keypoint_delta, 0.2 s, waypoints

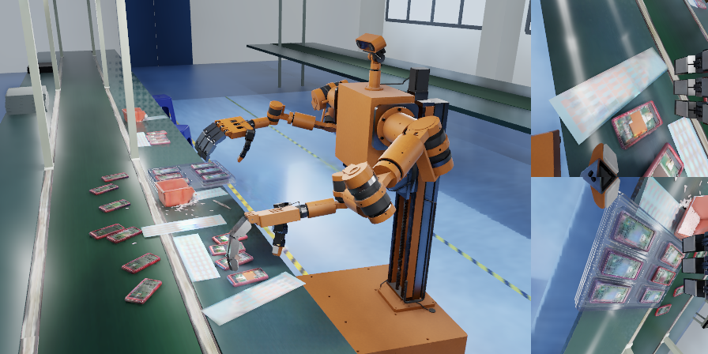R -175 742 2328, -6 98 21, 97 11 -22, 114, tips -129 -30 147, -227 -162 111, -205 -196 107, -177 -221 95. L 6 788 1431, 24 96 -13, -54 2 -84, 115, tips -131 41 142, -208 171 112, -183 202 110, -152 224 100. Base. Camera 872, 0 34 94, 100 0 0

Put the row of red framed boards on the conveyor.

R500499500499500500499501499t500500500i501501501m501500501r502501501 L492512494504498502499500494t499499500i501500500m501500500r500500500 B500500500
